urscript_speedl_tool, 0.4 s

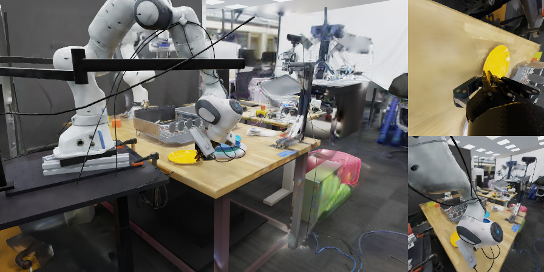R -28 448 1174, -44 78 44, -55 -62 56, 12. Camera 476, 0 28 96, 100 0 0

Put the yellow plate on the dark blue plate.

speedl(in_tool([0.000, 0.000, 0.002, 0.00, 0.00, 0.00]), a=5)
rq_move(220)
